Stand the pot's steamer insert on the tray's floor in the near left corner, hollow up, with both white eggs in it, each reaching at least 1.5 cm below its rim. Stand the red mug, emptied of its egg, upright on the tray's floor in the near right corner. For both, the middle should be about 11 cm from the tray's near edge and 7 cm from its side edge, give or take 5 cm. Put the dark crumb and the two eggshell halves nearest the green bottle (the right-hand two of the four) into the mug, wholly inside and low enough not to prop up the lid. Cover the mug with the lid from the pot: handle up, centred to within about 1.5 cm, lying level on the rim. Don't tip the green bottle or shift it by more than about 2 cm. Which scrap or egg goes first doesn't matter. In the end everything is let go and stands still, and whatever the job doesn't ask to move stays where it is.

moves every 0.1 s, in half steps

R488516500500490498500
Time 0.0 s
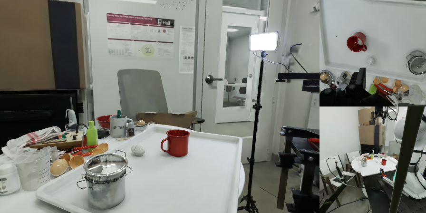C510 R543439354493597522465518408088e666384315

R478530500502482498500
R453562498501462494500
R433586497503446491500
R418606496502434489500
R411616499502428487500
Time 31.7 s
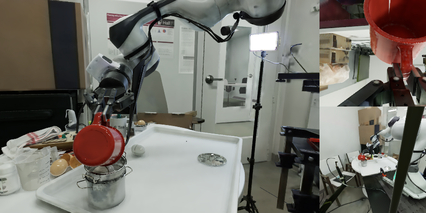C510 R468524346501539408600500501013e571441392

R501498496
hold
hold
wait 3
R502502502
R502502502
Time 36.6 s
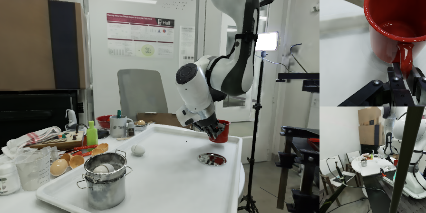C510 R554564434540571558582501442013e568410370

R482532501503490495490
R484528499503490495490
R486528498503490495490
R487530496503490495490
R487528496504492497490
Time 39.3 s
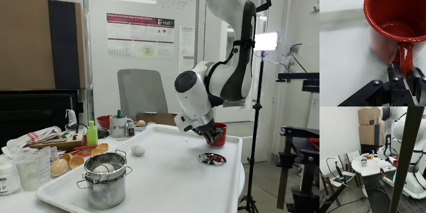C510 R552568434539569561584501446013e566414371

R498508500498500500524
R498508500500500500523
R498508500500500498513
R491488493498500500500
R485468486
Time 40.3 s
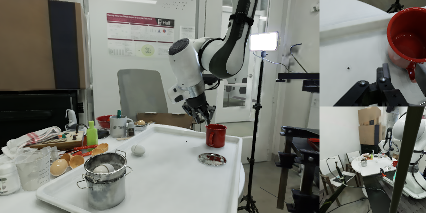C510 R544548439533582547579503439035e579401373

R459408566447518546490
R449494559447518546494
R437566557447516548500
R430622555453516543500
R426656555456514540500
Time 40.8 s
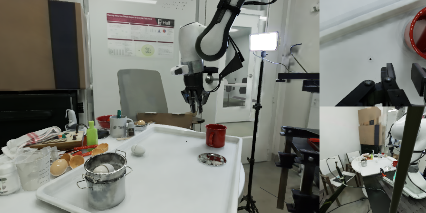C510 R538545449513598516570502429027e593399384

R431646548465512532500
R436624541472510527500
R449582531483506519500
R457548522492502514500
R466526514495500509500
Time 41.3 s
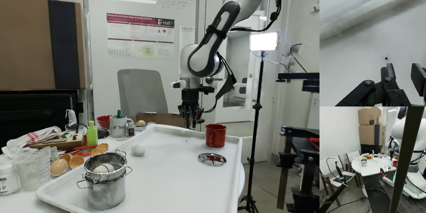C510 R533561454503600502566500425027e594415398

R471514509497500507500
R477512508497500507500
R483514507
R489516506
R492514503
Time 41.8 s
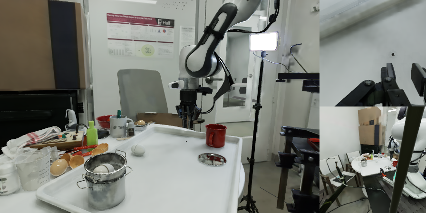C510 R530562455500600501566500425027e594416398

R494510503
R496504503
hold
hold
R502496498
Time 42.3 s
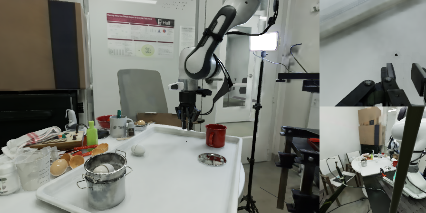C510 R529563456499600501566501425027e594418399

R502496498
R502496498
R502496498
R502496498
R502496498
R502496498
R504496497
R504498497
R504498499
R504498499
R504498499
R504498499
R504498497
R504498497
R504506497
R502512498
R502514498
R498518500
R496524501
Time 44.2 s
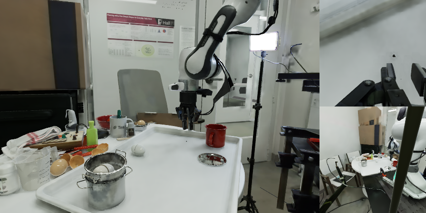C510 R530564455500600501567500426027e593418399

R494526503
R494530503
R492534503
R490534504
R491534506
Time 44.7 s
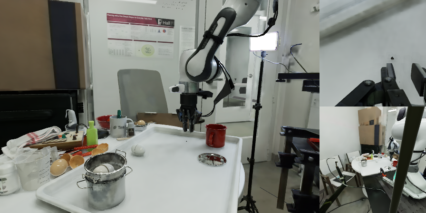C510 R531566454500600500567500426027e593419399

R489536506
R487534508
R488536510
R486536513
R486536515
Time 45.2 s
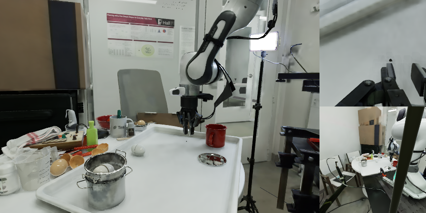C510 R531569454500600500567500426027e592421400

R484538515
R484538515
R484538515
R484538515
R484538515
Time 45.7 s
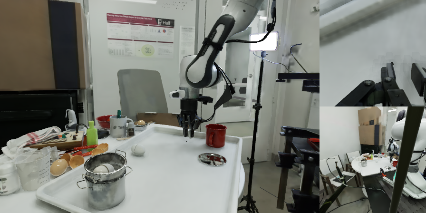C510 R531572454500600500567500425027e591423400

R486538515
R486536515
R486534515
R486532515
R486532515
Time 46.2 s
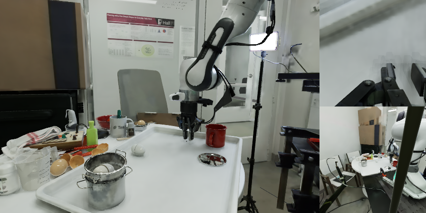C510 R531574454500600500567500425027e591425401

R486532513
R486534513
R486534513
R486534515
R486530515
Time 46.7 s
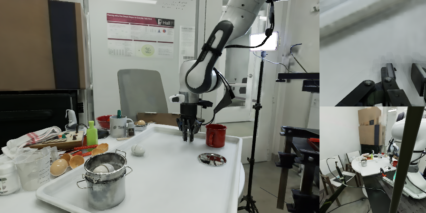C510 R531576454500600500567500425027e590426401

R488526514
R488522514
R488522512
R488522512
R488522512
R500500500500500500500
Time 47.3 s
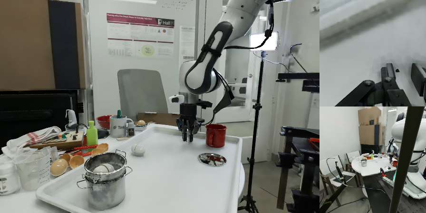C510 R530577454500600500566500425027e590427401

R500500500
hold
hold
R502500498500500500473
R502502498500500500473
R502502498500500500477
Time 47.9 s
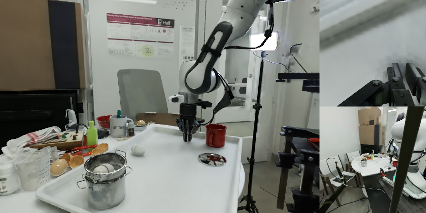C510 R530577455500600500567501426009e590427402

R502502498500500500486
hold
hold
R502482498
R502462498
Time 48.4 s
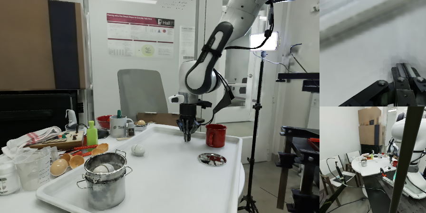C510 R530577455500600501567501425004e591426401

R508420497
R515382493
R542350483498502498497
R566334470497504496497
R604348454497508496497
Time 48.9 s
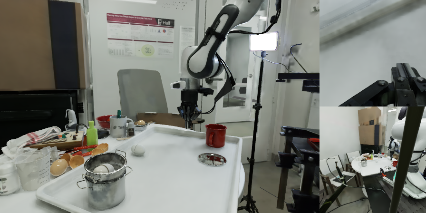C510 R532559456498600502565502424004e596415398

R630368439497510496497
R642418431498510498497
R642458427498510500497
R611486436498508502497
R585500449498506502497
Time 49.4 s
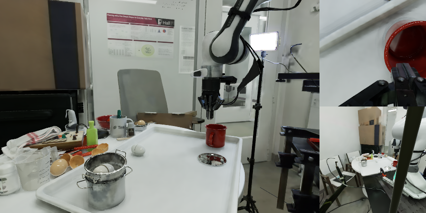C510 R555550448501600501560500420004e607399391

R550496469
R524488486
R511482494
R506480499
R506480499
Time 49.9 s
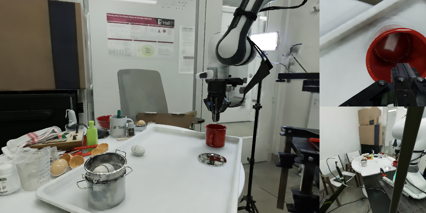C510 R559551445501600500559500419004e609398390

R506482499
R506484499
R504488499
R502494498
hold
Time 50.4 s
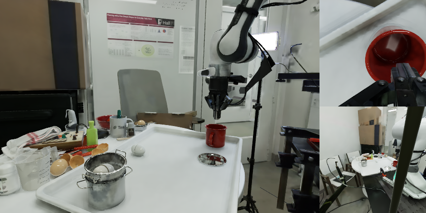C510 R560548445500600501559501419004e609396388

R498502498
R496504501
R496504503
R498502502
R498502502
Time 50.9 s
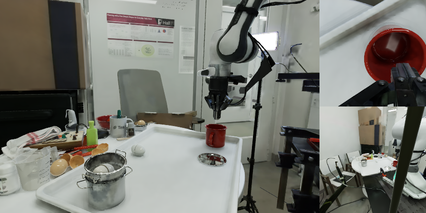C510 R559548445500600501559501420004e608396388

R498502502
R498502502
R498502502
R498502502
R498502502
R498502502
R498502502
R498502502
R498502502
R498502502
R497524505
R495544505
R495570507
R493588507
R493590507
R493586507
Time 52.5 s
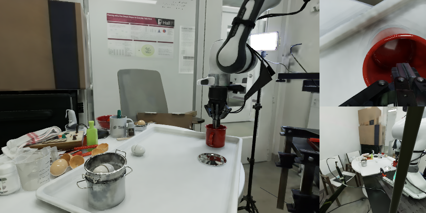C510 R559559445499600500559501419004e605402393

R493566507
R495548509
R495526507
R497512505
R498504502504500499514
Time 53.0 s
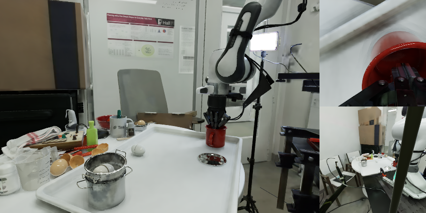C510 R559566445499600500560500420005e603408397

R498500502504500499507
R500500502502500498506
hold
R502476500
R502450500
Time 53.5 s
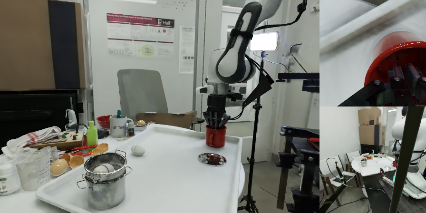C510 R558566446499600501560501420012e603407396

R495400493
R489354482
R456356443499496496500
R429378403497494496500
R400422367495492495500
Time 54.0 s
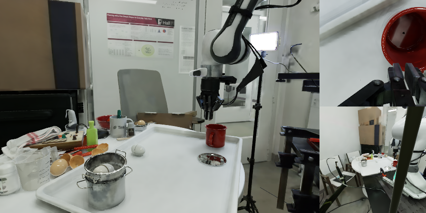C510 R548548443499600503563503422012e604397388

R385458349495490495500
R379480348495490493500
R378488357495488493500
R380488366497488492500
R377488377499488492500
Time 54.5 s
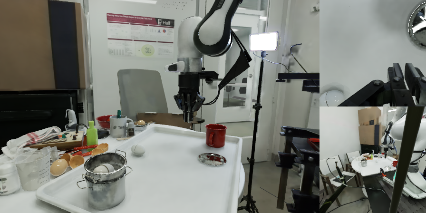C510 R523544416500600501569500428012e593395379

R373490384499488492500
R369496385499488492500
R365500387499488492513
R363504387499488492514
R359506388499488492510
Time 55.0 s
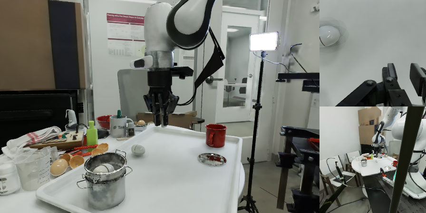C510 R498542392503600501575498434025e581398372

R357508390499488492500
R356508391499488492500
R356508391499488492500
R358508394499488494500
R361508398501488494500
